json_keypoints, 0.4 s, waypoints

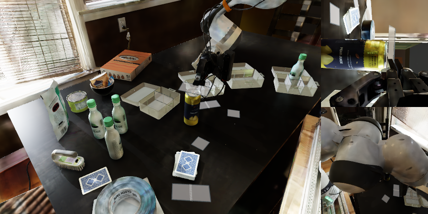R 489 -106 156, -17 97 -15, -3 15 99, 5. Camera 195 495 546, 49 -63 -60, -80 -60 -3
{"arm": {"points": [509.7, -222.3, 174.4, 489.2, -107.4, 143.8, 488.6, -103.7, 168.2]}}

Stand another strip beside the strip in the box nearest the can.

{"arm": {"points": [513.7, -219.7, 198.0, 491.7, -106.7, 162.6, 491.0, -102.5, 182.1]}}
